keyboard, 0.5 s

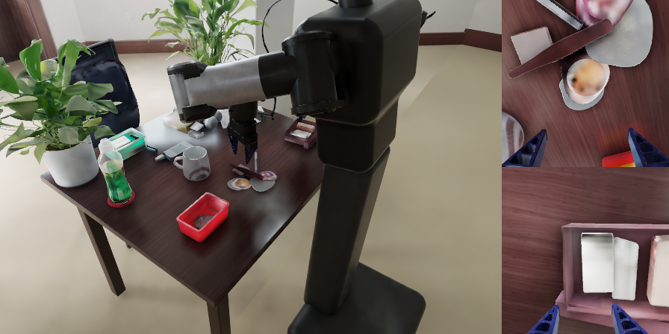R 200 741 1257, -21 98 -8, 45 17 88, 42. L -33 721 975, 0 100 0, 60 0 -80, 66. Camera 843, 0 62 79, 100 0 0

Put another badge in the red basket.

R> x1 L> d2 f74 w4 i4 e4 l7
